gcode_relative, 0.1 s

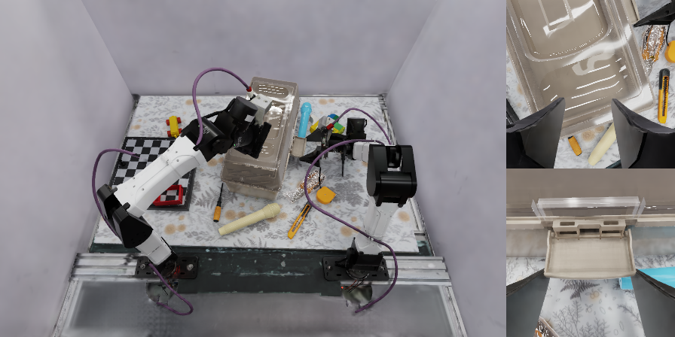R 416 -165 86, 24 95 -20, 97 -25 -1, 89. L 302 21 275, 62 -39 -68, -53 -85 0, 53. Camera -190 -3 947, 52 3 -86, 1 -100 -2

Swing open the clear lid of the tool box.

T1 G91 G1 X0.0 Y0.0 Z0.0 A0.0 B0.0 C0.0 S77.4
T2 G91 G1 X12.6 Y-3.8 Z-1.5 A-0.2 B-0.1 C1.6 S52.9
